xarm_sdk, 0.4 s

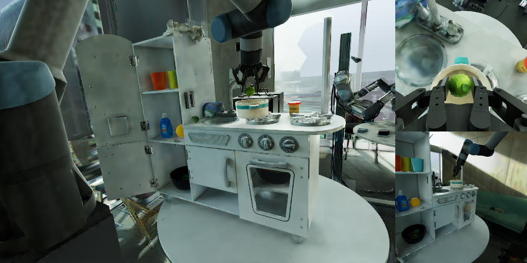R 730 -35 584, 35 21 -91, 51 -86 0, 34. Camera -86 -367 639, 78 58 -23, 57 -81 -10
arm.set_servo_cartesian([730.2, -35.3, 583.5, 180.0, -23.9, 30.7])
arm.set_gripper_position(344)

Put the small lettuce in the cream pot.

arm.set_servo_cartesian([735.6, -34.5, 554.8, 179.9, -24.0, 30.5])
arm.set_gripper_position(1)
